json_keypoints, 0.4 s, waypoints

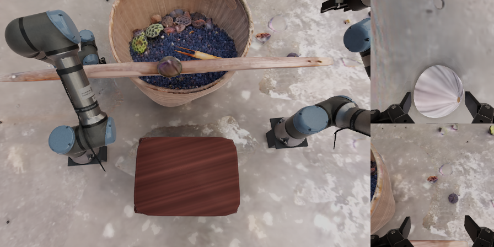R 367 -583 609, 48 1 -88, 0 -100 -2, 88. L 550 556 24, -7 23 -97, -23 94 24, 87. Camera -242 24 1282, 29 -2 -96, -8 -100 -1
{"right": {"points": [309.6, -584.2, 714.1, 367.3, -528.9, 609.7, 367.2, -636.5, 608.0]}, "left": {"points": [557.8, 528.0, 140.8, 537.1, 606.0, 37.2, 562.1, 505.2, 11.5]}}

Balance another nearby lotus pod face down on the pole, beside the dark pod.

{"left": {"points": [557.4, 531.5, 128.6, 537.0, 609.8, 24.9, 562.0, 508.3, -0.7]}}
